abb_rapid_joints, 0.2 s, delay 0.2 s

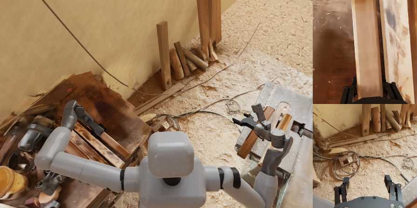R joints -25 41 56 -117 14 55 68, 369 -433 205, 76 30 -58, 38 -93 1, 72. L joints 49 109 -25 -81 -29 -45 -78, 327 413 70, -21 -35 -92, -78 63 -6, 44. Camera -140 43 1194, 53 1 -85, -1 -100 -2
T_ROB_R: MoveAbsJ [-25.1,41.3,56.3,-117.3,13.9,55.4,68.4], vmax, fine, tool0;
T_ROB_R: g_MoveTo 72.4;
T_ROB_L: MoveAbsJ [48.9,109.3,-25.2,-80.9,-28.9,-44.5,-77.9], vmax, fine, tool0;
T_ROB_L: g_MoveTo 44.0;

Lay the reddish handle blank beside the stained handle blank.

T_ROB_L: MoveAbsJ [43.5,108.4,-16.6,-81.3,-27.2,-47.3,-75.5], vmax, fine, tool0;
T_ROB_L: g_MoveTo 0.0;
